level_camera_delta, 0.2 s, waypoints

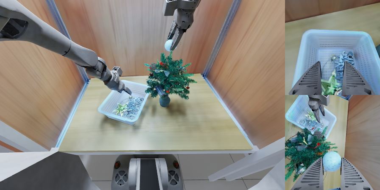R 150 243 631, -15 94 31, -15 -33 93, 56. L -128 578 606, 27 88 40, 92 -11 -37, 73. Base. Head 0 45. Camera 679, -1 71 71, 100 1 0

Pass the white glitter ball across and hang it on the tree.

R501513502501500500494 L500500500500500500502 B500500500 E500500
